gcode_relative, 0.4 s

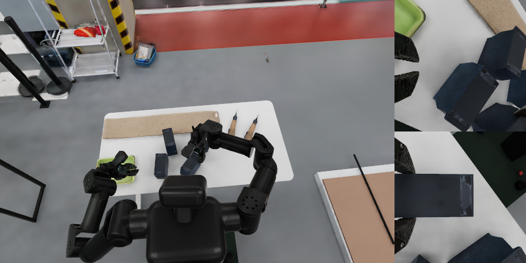R 409 -44 90, -19 14 -97, 59 80 0, 62. L 366 291 111, 35 -46 -81, -80 -61 0, 16. Camera -157 -48 1408, 50 -2 -87, -6 -100 -2

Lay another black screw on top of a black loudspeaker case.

T1 G91 G1 X0.0 Y0.0 Z0.0 A0.0 B0.0 C0.0 S21.2
T2 G91 G1 X1.7 Y54.3 Z-21.3 A2.7 B1.7 C1.0 S16.9
